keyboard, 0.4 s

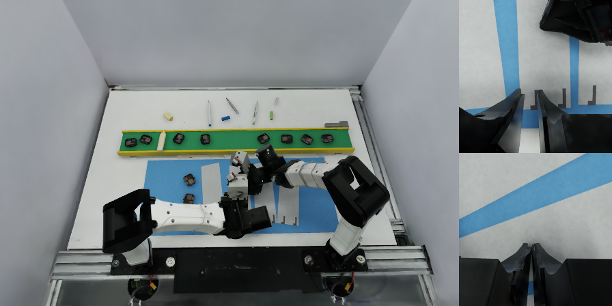R 36 939 409, -75 66 6, 30 25 92, 0. L 14 891 317, 1 70 71, 100 -2 0, 17. Camera 962, -1 86 52, 100 1 0

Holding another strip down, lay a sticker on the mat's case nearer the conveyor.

L> d11 f14 s5 k1 q1 x1
